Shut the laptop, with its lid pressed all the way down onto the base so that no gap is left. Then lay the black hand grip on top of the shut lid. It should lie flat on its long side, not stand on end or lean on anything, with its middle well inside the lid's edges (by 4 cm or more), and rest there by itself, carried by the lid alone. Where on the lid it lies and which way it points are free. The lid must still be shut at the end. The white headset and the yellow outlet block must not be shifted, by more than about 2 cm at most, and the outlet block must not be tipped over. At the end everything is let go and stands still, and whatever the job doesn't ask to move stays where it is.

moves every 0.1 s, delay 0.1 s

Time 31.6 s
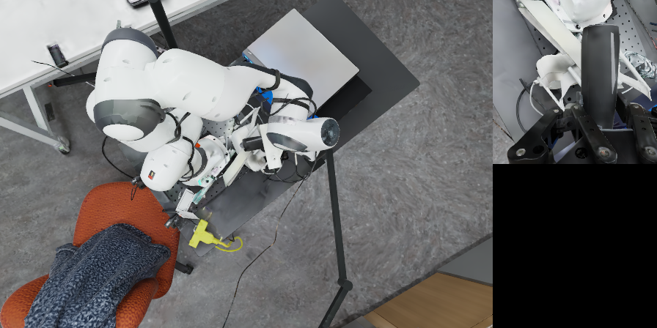C579 R520759324461590518479472594045e445632314

R559501592505502503490
R559501594505502503490
R559501593505501504490
R559502592504501504490
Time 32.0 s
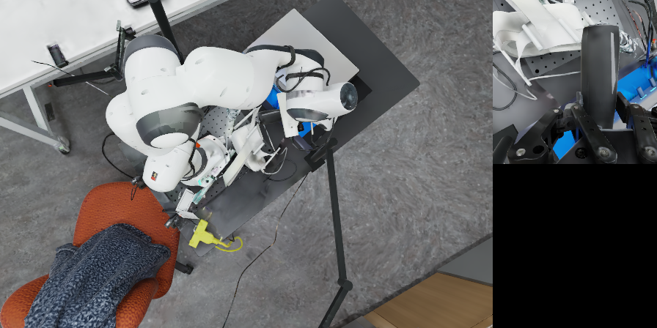C579 R534759349462591519480472594045e461633311

R560502591504501504490
R560504591504501504490
R560510591504501504490
R559516590504501504490
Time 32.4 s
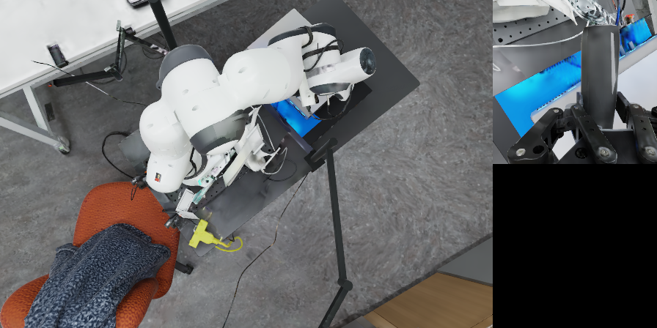C579 R547758373462590519480471594045e480639309

R553526579503502504490
R547535566503502504490
R536534545502502504490
R528529530502502503490
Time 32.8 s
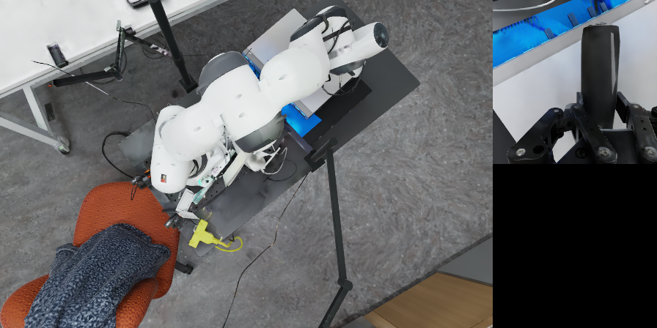C579 R559764394461590520479470593045e498651313

R521518517502502503490
R516509510
R513503506
R510501504
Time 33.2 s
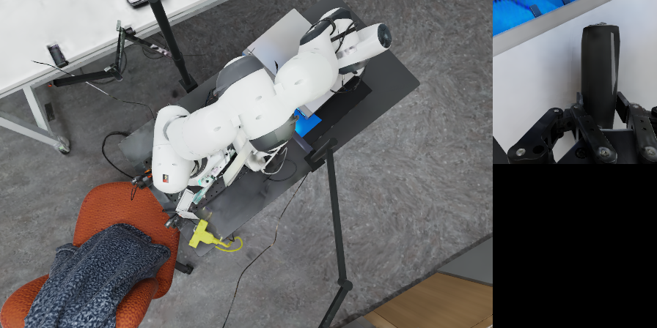C579 R563770399460589522481468593045e505658315

R507501503e504506505
R506502503e504506505
R504502503
R501501503
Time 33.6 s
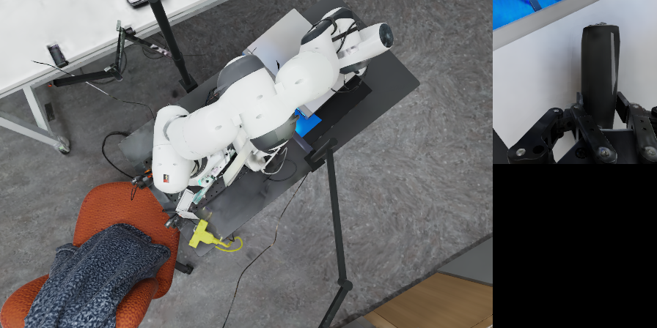C579 R565770399461589522481469593045e506659315

hold
hold
R499498500
R498498501
